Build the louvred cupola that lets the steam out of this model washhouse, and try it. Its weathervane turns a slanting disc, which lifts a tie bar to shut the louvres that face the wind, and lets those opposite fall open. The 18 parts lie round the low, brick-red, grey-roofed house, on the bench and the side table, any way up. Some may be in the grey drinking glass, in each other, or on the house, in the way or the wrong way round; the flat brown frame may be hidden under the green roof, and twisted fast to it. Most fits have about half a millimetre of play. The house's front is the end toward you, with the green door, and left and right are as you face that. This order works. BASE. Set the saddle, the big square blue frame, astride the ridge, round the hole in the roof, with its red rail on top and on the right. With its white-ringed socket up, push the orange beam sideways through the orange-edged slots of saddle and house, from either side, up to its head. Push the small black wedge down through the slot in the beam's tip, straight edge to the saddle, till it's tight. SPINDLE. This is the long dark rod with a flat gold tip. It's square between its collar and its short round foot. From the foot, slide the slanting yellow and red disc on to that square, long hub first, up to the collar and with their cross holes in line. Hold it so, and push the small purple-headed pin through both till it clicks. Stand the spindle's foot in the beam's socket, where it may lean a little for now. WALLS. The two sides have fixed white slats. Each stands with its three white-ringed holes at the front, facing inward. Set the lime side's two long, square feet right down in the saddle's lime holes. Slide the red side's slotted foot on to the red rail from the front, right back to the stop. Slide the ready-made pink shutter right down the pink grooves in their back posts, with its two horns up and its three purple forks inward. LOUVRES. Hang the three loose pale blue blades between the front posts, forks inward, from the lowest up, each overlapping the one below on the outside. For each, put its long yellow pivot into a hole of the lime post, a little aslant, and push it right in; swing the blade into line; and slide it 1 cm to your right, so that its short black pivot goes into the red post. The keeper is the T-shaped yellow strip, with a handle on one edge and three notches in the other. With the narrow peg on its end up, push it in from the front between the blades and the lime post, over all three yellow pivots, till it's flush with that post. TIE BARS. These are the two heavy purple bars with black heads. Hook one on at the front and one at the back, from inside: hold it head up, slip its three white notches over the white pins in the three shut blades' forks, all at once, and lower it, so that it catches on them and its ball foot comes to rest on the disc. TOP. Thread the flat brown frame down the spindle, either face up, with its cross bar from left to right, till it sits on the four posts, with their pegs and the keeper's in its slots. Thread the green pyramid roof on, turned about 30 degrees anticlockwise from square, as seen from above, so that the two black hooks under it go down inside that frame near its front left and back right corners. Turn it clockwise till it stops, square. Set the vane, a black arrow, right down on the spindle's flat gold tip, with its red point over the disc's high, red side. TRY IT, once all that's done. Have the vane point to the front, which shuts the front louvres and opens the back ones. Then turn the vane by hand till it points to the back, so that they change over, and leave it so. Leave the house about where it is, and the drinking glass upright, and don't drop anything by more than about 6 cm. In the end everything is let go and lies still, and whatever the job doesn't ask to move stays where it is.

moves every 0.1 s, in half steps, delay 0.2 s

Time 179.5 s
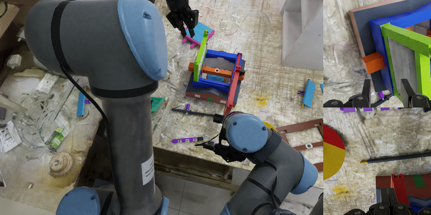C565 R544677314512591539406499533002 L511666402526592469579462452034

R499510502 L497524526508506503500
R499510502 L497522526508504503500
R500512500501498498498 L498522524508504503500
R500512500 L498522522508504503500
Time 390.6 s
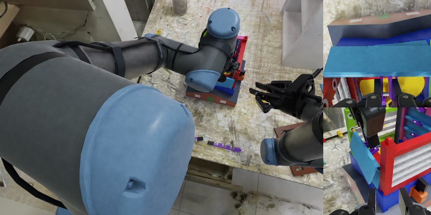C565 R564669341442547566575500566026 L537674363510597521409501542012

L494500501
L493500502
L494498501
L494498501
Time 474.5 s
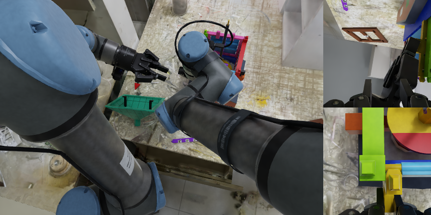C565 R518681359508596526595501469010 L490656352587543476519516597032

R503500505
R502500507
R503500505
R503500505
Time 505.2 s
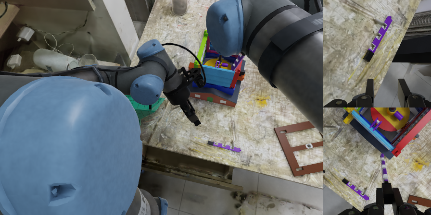C565 R549624347498600503592501539011 L514682316543582461522449417028

R506494531494522501490 L507520491516512487500
R506494528494520501490 L507518495513510487500
R506496528496520499490 L505518494513512487500
R505496529494518501490 L505518494513510487500
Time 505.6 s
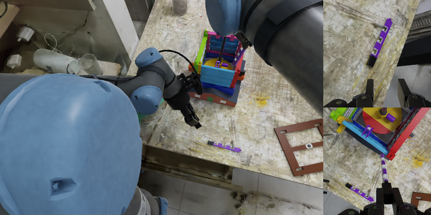C565 R550623352498600500596502527011 L516686315546582465512455411028

R503496531494520501490 L506520492514512488500
R503496531494520501490 L506522492514510488500
R502496520497512500490 L505514494509508492500
R502498520497512500490 L505514494509506492500
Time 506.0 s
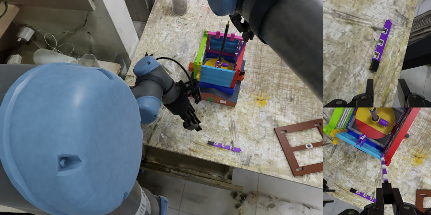C565 R551623358498600498599503515011 L517689314550581469503463407028

R503498522497514500490 L505514494510508490500
R503498531496518499490 L506520492514510488500
R503496531494518501490 L505520494514510488500
R501498524496514499490 L504516495510508490500
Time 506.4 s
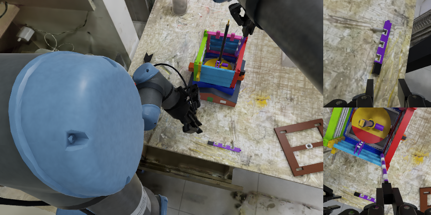C565 R552622362497600496600503506011 L517692312553580472496469405028

R501498524496514499490 L504516495509508492500
R500500526496514499490 L505518494510508490500
R501498531494516501490 L506520492512508489500
R501500531494516501490 L506520492512510489500
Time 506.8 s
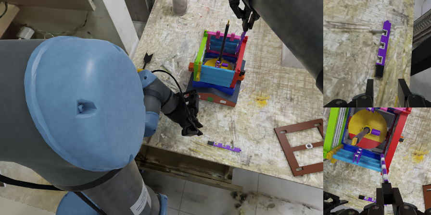C565 R552622367497600493600502497011 L518696311556579474489476404028

R500498528496514499490 L505518494510508490500
R499500527497514500490 L504518495512508492500
R500500526497512500490 L504516495509506492500
R500502523497512500490 L504516495509506492500
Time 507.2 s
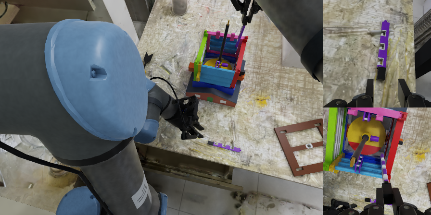C565 R552622373497600491599502487011 L519699310560576477483484403028

R498500522497510498490 L504514495508506493500
R498500519498510499490 L502514497508506493500
R499500520497508500490 L504512498507506495500
R500502516497508500490 L502510497505504494500
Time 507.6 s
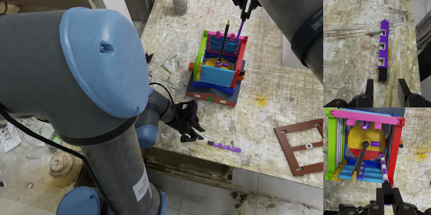C565 R552622377497599490598501480011 L520702309562575478478490403028

R499500514497506500490 L502508497504504495500
R500500510498506499490 L502508497504502495500
R500500510 L504508498504502498500
R500500510500506500490 L501506498504502498500
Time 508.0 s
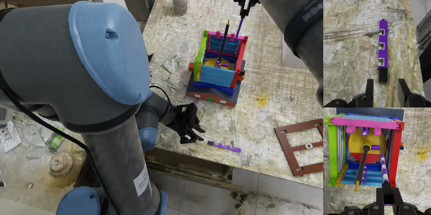C565 R552622380496599488597501476011 L520704309564574478475493403028

R500500510 L501504498504504498500
R498500509497504500490 L501506498
R498500509497502500490 L503504500502502497500
R499500507497504500490 L501504498
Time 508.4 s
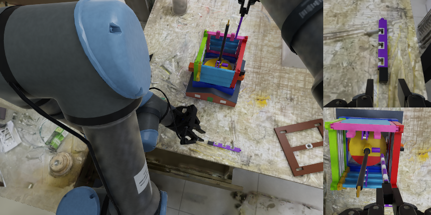C565 R552622381496599488596501474011 L520705308564574479474495404028

R501500506 L501502498502502497500
R498500506 L501504498
R498500506500502500490 L501504498502502497500
R498500506
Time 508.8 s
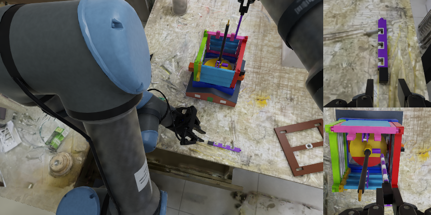C565 R552623383496599487596501472011 L520706308565573479473497404028

R499500504500504500490 L501502498
R499500504 L503502500503502500500
R499500504 L503504500
R498500506498502499490 L501504498502502497500
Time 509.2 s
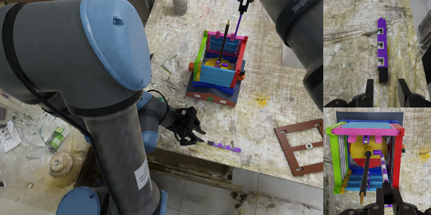C565 R552623383496599487595500470011 L521706308566573479472498404028

R499500504 L501504498
R499500504497504500490
R499500504 L501502498503502500500
R499500504
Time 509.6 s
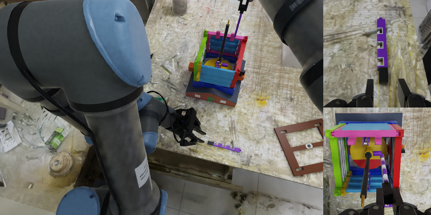C565 R552623384496599487595500469011 L521707308566572480471499404028

hold
hold
hold
L507506498
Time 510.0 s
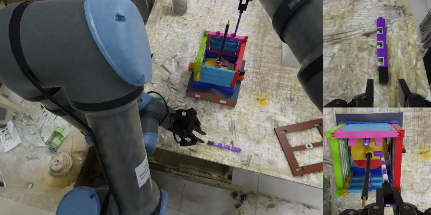C565 R552623385495599486595500468011 L521707308566572480471500404028

L511512496
L515516497
L514514498
L515514497
L514514496
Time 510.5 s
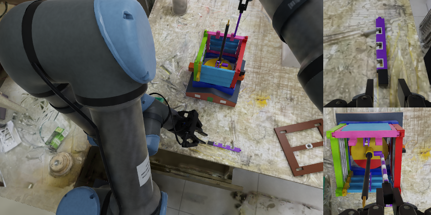C565 R552623385495599486595500468011 L523710307566572480471500404028

L515514497
L511510499
L508508499
L508508499
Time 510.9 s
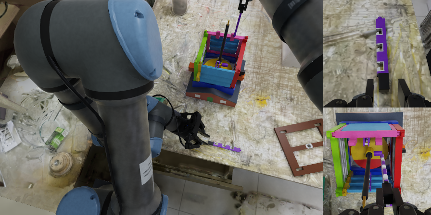C565 R552623385495599486595500468011 L525712306566572480471500404027

L508510499
L510508497
L508506499
L508506499
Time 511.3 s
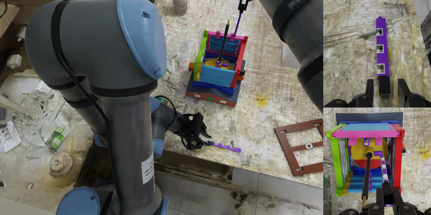C565 R552623385495599486595500468011 L527714306566572480471500404027

L507506501
L506506499
L506504499
L504504501
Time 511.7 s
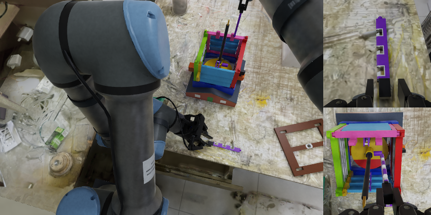C565 R552623385495599486595500468011 L528715305566572480471500404027

L504504501
L504504501
L506504499
L506504499
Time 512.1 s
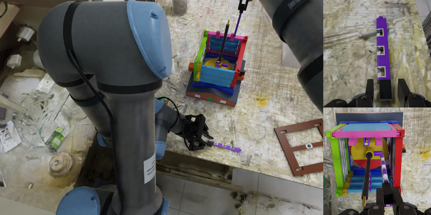C565 R552623385495599486595500468011 L529716305566572480471500404027

L506504499
L504502501
L504502501
L503504500
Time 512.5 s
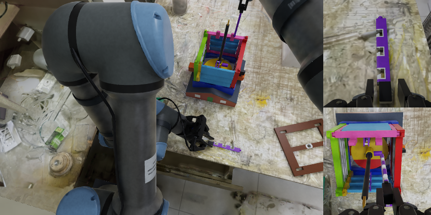C565 R552623385495599486595500468011 L529717305566572480471500404027

L503504500
hold
hold
L502500501500498500495
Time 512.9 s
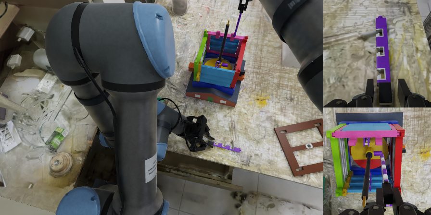C565 R552623385495599486595500468011 L530717305566572480471500404027

L502500501500498500495
L503500500498500499472
L501500498498500499476
L500500500501500498477
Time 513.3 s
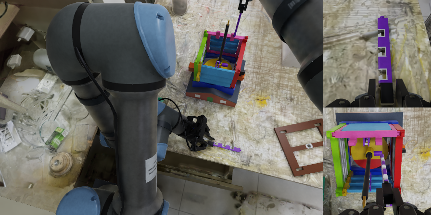C565 R552623385495599486595500468011 L530717305566572480471500404022

L499500502503500500486
L500500500500500500486
L500500500500500500486
hold
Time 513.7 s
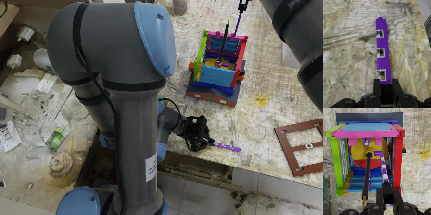C565 R552623385495599486595500468011 L530717305567572480471500404014

hold
hold
hold
R492502501 L500490500
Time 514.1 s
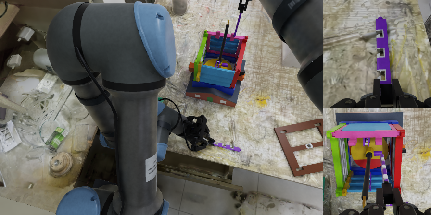C565 R552623385495599486595500468011 L530717305567572480471501404014

R483504502 L500478500
R478506503 L500468500
R479506504 L500466500
R482504503503500500490 L502466501
R485506503 L501466506499498502490
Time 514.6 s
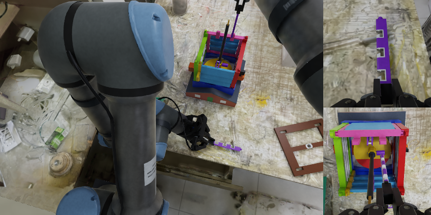C565 R549624385495599486595500468011 L530713305567572480471500404014

R487506500 L499466507496496502490
R490506500 L498468509493494502490
R490508500 L498468509494494501490
R494504501 L499478507497494500490
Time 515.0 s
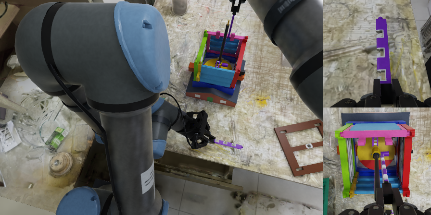C565 R547625386495599487595500468011 L530707305566572480473498404014

R494506501 L501476508496494502490
R494508501 L500474510493492502490
R494510501 L499468514490490503490
R494510501 L497470513490488503490
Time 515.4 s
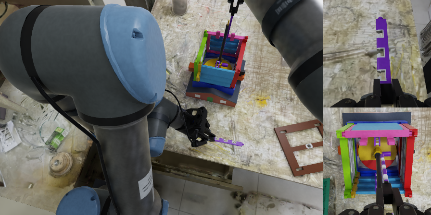C565 R546626386495599487595500468011 L530702307567572480477494403014

R496510499 L499468514490488503490
R494510501 L499470514492490504490
R496510499 L498470516492490504490
R493510499 L498472516492490504490
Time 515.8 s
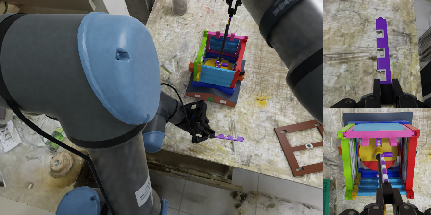C565 R545627386496599487595500468011 L529697309567572480484488402014

R493510499 L498470516490488503490
R493510499 L498470516489488504490
R494510501 L498468516489488504490
R496510499 L499474514493490502490
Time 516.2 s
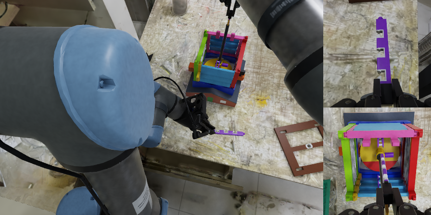C565 R544629386496599487595500468011 L529692311566572480491481402014

R497508500 L499476514493490502490
R497508500 L499474514490488503490
R497508500 L498468516488488503490
R498508499 L496468517488488503490
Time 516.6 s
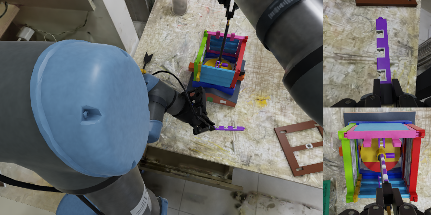C565 R544630386496599487595500468011 L529687313566572480498475403014

R498508499 L498468519489488504490
R498508499 L499468517489486504490
R498508499 L498470516489486504490
R498508499 L498470516489486504490
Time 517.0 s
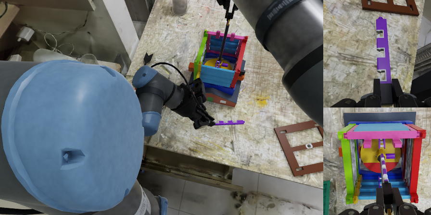C565 R544631386496599487595500468011 L528682316566572480506468406014

R498508499 L498470519489486504490
R497508500 L496472517489488504490
R498508499 L496472517488488503490
R497508500 L496472517488488503490
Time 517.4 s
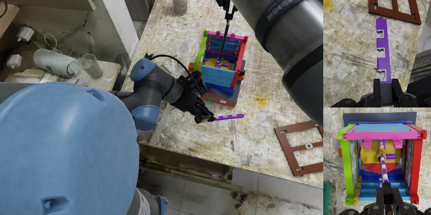C565 R544633386496599487595500468011 L528677319566572480515461409014

R498508499 L498470519488486503490
R500508500 L498468519488486506490
R498508499 L498472516489488504490
R500508500 L498474516489488504490
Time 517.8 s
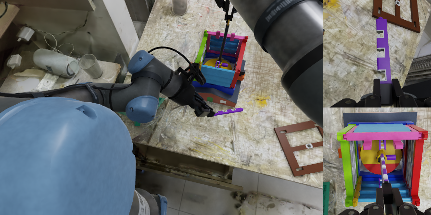C565 R544634386496599487595500468011 L527672321566572479523454414014

R500508500 L499474514489486504490
R500510500 L499470520489484504490
R498508499 L498470519486484504490
R498508499 L498478516490490503490
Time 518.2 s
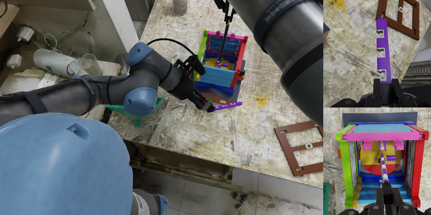C565 R544635386496599487595500468011 L527667324566572479532448420014

R500506500 L498476516490488503490
R500508500 L498474516489488504490
R500510500 L497468520486484504490
R498510499 L497470520486484504490
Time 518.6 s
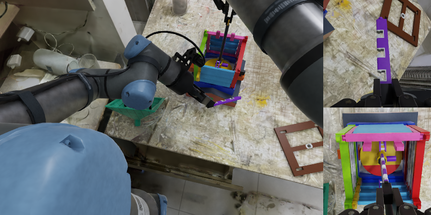C565 R544636386496599487595500468011 L526663327566572479539443427014

R500506500 L497480513490490503490
R500506500 L499480514490490503490
R500508500 L498478516489488504490
R500510500 L497472520486482504490
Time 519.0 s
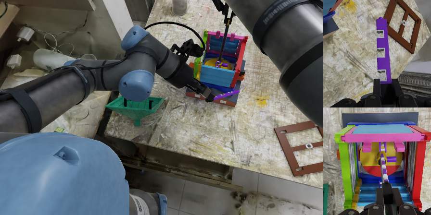C565 R544637386496599487595500468011 L526659329566572478545439435014

R500510497 L497472520486484504490
R500510500 L497472520486484504490
R500510500 L498472522485484506490
R500508500 L497472520483482505490
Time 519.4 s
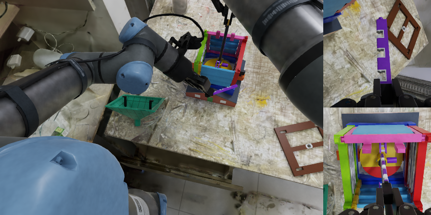C565 R544639386496599487595500468011 L526654333566572479553435446014

R501508498 L498474519486484504490
R500508500 L497474520486484504490
R500510500 L497474520485484506490
R500512500 L495472522483482505490
